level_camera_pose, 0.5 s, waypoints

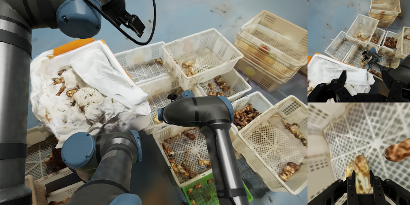R 73 1210 623, -46 89 1, 89 45 5, 37. L -77 394 527, 29 88 38, 79 1 -61, 88. Camera 1250, 0 85 52, 100 0 0
R518803406454589501589545505037 L481598382529588538579501439088

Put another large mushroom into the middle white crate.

R518803406455589501589545505042
